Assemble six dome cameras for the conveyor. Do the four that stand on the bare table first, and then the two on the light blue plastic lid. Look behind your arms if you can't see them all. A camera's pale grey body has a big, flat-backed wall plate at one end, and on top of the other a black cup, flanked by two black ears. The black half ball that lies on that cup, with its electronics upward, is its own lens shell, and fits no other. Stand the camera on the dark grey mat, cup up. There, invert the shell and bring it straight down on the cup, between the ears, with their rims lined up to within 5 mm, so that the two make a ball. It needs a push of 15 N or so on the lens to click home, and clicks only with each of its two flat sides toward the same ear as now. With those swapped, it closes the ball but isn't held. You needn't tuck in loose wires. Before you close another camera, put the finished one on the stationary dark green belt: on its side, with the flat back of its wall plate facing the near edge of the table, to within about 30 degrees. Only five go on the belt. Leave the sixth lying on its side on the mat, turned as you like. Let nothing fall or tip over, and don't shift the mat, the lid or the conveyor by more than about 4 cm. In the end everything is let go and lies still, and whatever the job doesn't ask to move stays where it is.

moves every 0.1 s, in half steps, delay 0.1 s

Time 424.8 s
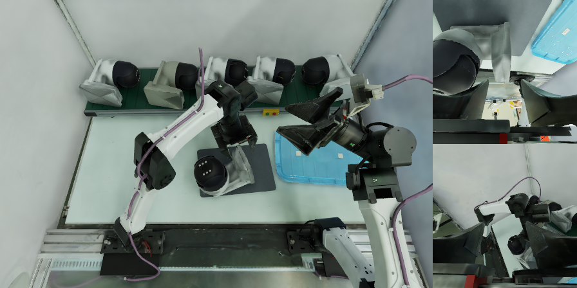C559 R539619338414475544536532588086 L520697355517598496593485534067

L516596494
L522556502508502494500
L521524506509500492500
L518498510509500490500
L511494505508498494500
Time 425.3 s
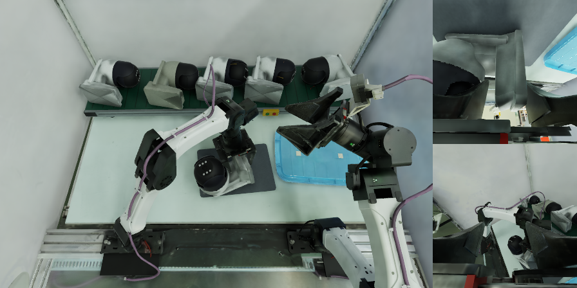C559 R539619338414475544536532588086 L520712353513599493594490533067

L506494502506498495500
L502494499
L501492496
L501488498
L502486499505500497460
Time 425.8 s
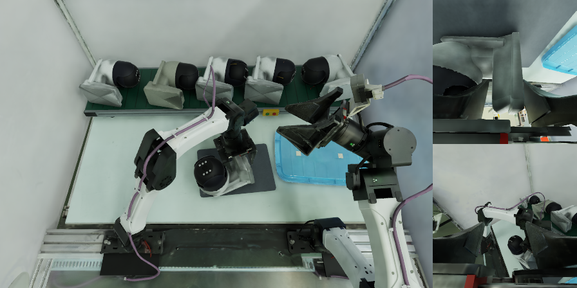C559 R539619338414475544536532588086 L521713354515599494593488534067

L500490500502500499460
L498498501502500501460
L498502501499500502460
L498502501499500502460
L498502501499500502460
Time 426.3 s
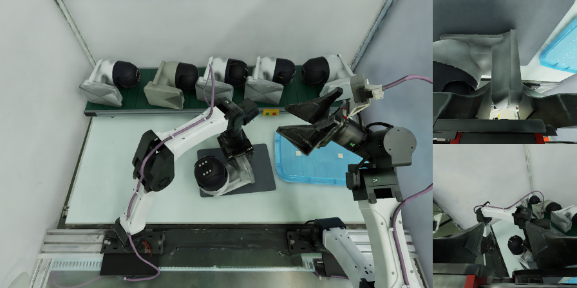C559 R539619338414475544536532588086 L521711354516599496593486534042

L498482499
L498464499
L499444502
L500432500
L501434498506500500490
L502446494512502502490
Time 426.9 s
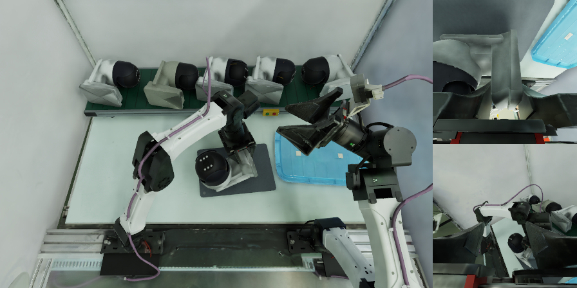C559 R539619338414475544536532588086 L523702356520598501592481533042

L507462498523502499490
L518456503536502492490
L526446512549500483490
L531434522557500475490
L533428535562500473490
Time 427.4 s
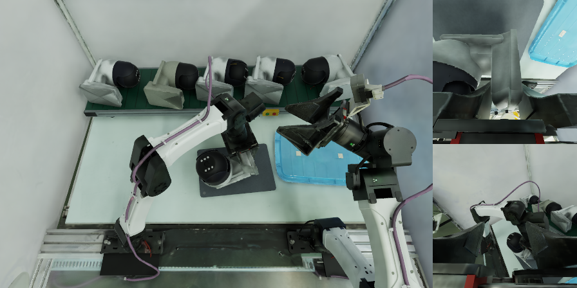C559 R539619338414475544536532588086 L524699354519597513594478527042

L534428546567500472490
L533434556568500475490
L528438559570502475490
L525432564572506476490
L521424569576508477490
